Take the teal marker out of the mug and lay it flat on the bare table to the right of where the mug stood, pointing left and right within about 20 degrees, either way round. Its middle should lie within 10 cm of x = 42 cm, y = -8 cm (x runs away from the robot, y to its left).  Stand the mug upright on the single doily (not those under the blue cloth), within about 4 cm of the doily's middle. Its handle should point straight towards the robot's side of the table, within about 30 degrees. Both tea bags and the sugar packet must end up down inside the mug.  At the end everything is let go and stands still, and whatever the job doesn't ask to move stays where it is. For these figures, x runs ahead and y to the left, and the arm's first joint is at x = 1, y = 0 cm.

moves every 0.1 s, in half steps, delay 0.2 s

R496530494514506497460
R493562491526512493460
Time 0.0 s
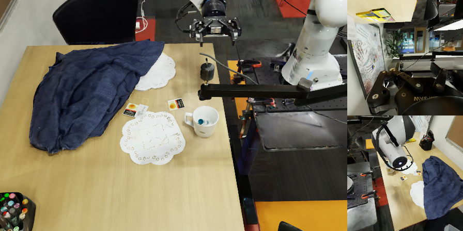C552 R528643427501505400600497501088e600547475

R496556490524512494460
R497562481529516492470
R493570480535520493479
R496552483530516495489
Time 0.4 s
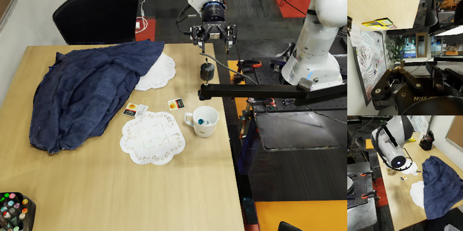C552 R527651426498515401600495497062e601547475

R497554481533518494500
R493564484538520491500
R496550488529518492500
R500556485531518493500
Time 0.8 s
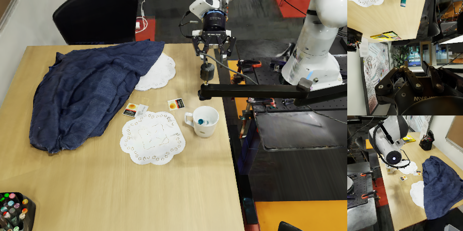C552 R526660424492528404599493490046e602547473

R497566486535520493500
R497552490528518494500
R499558487533518494500
R496566490536520491500
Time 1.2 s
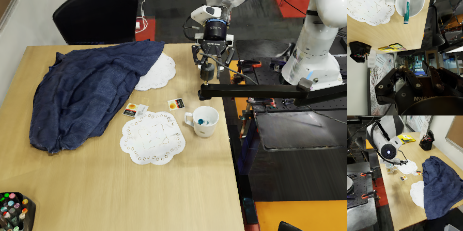C552 R524672422485545412598492480046e604546469

R499552493529516492500
R500560489531516493500
R496572490535520493500
R497560492529516492500
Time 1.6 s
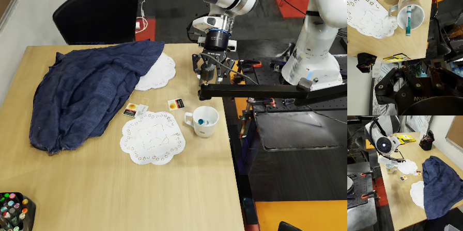C552 R523681421481559421596493472046e604546467

R499566487529516492500
R491564490527516491500
R486564492526516493500
R487548490519510495500
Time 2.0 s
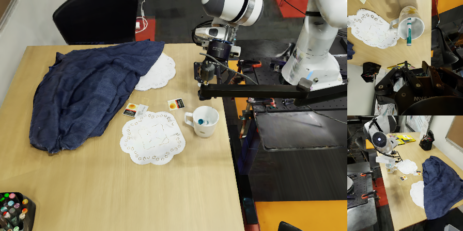C552 R524690420477571433593495464046e602547464

R484544491517510496500
R483540493517510496500
R484536496516508498500
R488534493516506498500
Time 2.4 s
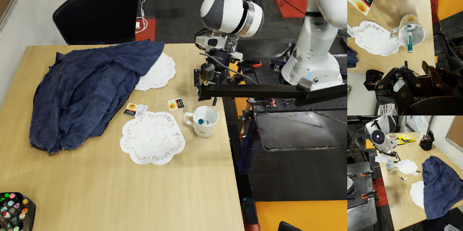C552 R523697419476578442591496458046e596548462

R488530493513506499500
R489528496513506499500
R489526496513506499500
R491526496513504499500
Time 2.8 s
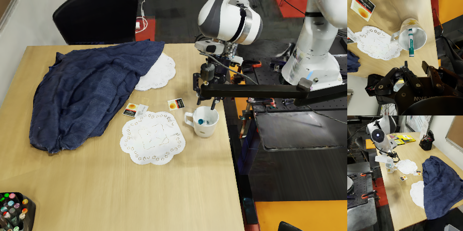C552 R522701418476581447589497455046e592550461

R491522496511504500500
R491516496508502501500
R492510499506502502500
R492506499
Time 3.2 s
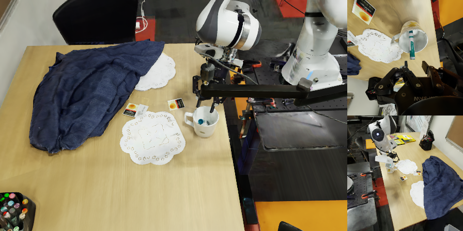C552 R522704418476584451588498453046e588551460

R494504500
R494504500
R494502500
R496502499
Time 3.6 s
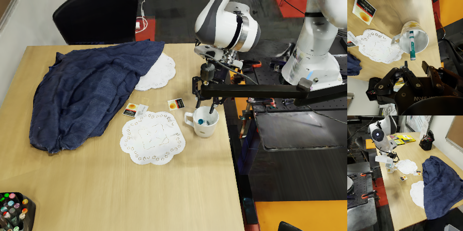C552 R521705418475584452588499453046e587552459

hold
hold
hold
hold
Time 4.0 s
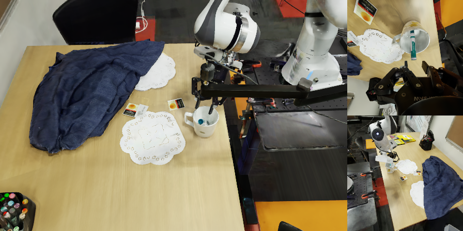C552 R521705417475585453588500453046e586552459

hold
R498516495500496500500
R496530488
R494540483500494500500
R493544484501494498500
R493542486501494498500
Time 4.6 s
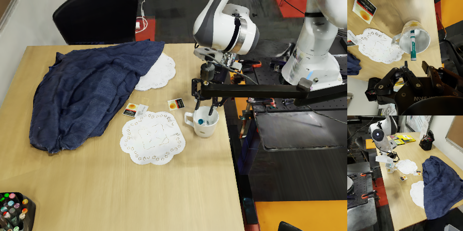C552 R521707416475585453589501454046e584553459

R491534490
R490528492500496500500
R492522493e482514480
R492520493500496500500e486512477
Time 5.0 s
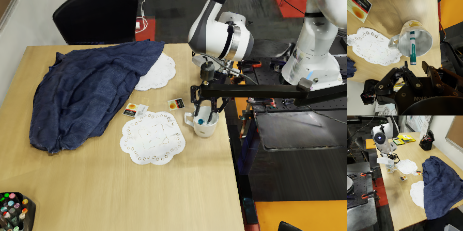C552 R521712414477585452590500456046e579556458

R494518489
R495512485
R496506488
R497504492
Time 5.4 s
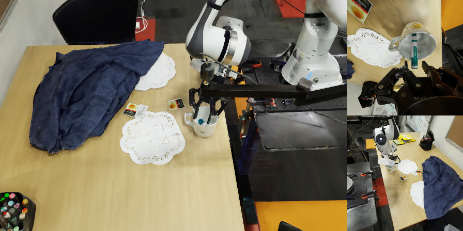C552 R520716414478586454591501458046e576558455

R496500494
R497498497
R498498495
R498498495
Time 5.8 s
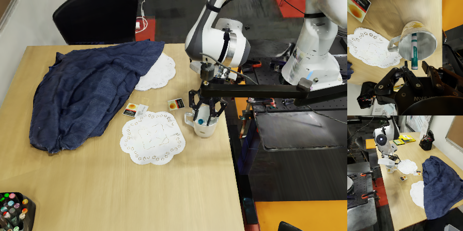C552 R520716413478586454591501458046e575559454

R500498496
hold
hold
hold
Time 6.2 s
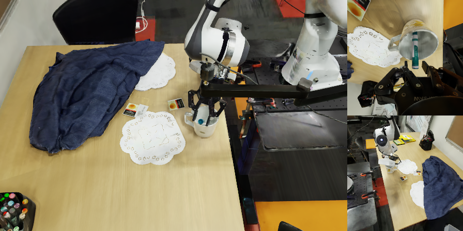C552 R519716413478585452591500458046e575559454

hold
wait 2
R504500501500498500460
R504500501500498500460
R504500501500498500460
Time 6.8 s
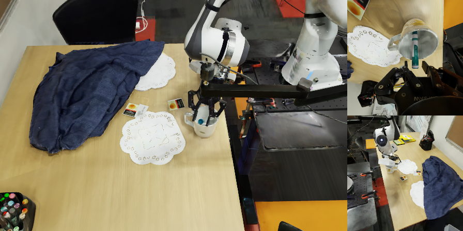C552 R519716413478585452591500458046e575559454

R504500501500500500465
R502500501500500500475
R502500501500500500482
R502500501500500500482
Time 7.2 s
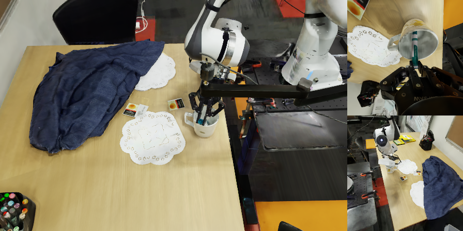C552 R519716413478585452591500458019e575559454

R497462490509500495482
R492430482516500491490
R491424479516500491490
R488408482519502495490
R490414492518504499490
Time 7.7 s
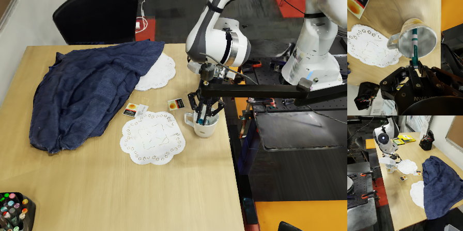C552 R519714411482587454592498460019e577558454

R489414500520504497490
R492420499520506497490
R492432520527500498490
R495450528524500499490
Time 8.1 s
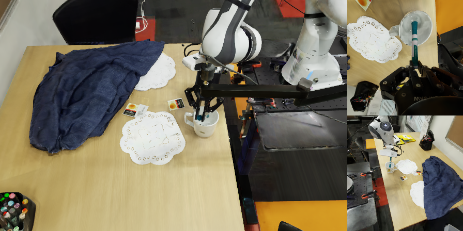C552 R518705408486590459592497462019e585554454

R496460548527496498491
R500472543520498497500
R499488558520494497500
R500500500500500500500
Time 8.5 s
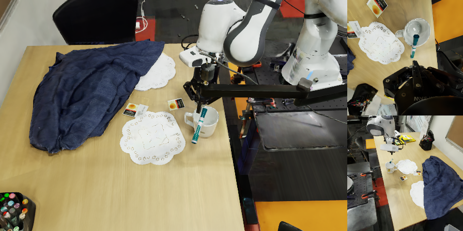C552 R516698412489596472594500465000e592550456

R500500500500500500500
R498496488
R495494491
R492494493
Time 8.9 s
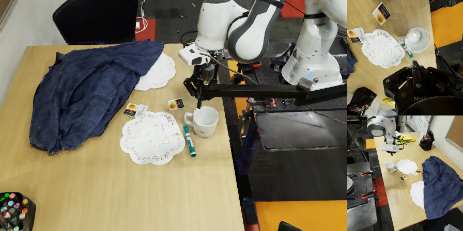C552 R517698416491597476594500467000e594550457

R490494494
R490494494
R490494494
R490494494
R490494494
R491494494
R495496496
